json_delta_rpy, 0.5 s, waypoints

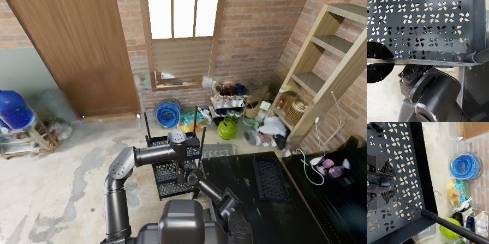R 570 -22 750, 68 -3 -73, -4 -100 1, 20. L 459 14 1021, 7 1 -100, -98 -17 -7, 4. Camera -91 13 1943, 69 -4 -73, -3 -100 2

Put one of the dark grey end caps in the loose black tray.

{"right": {"position": {"x": -9.8, "y": 1.1, "z": 5.9}, "rotation": {"roll": 0.4, "pitch": -1.0, "yaw": 0.1}, "grip": 0.00}, "left": {"position": {"x": 0.2, "y": -0.2, "z": 0.1}, "rotation": {"roll": -0.1, "pitch": -0.2, "yaw": 0.0}, "grip": 0.00}}
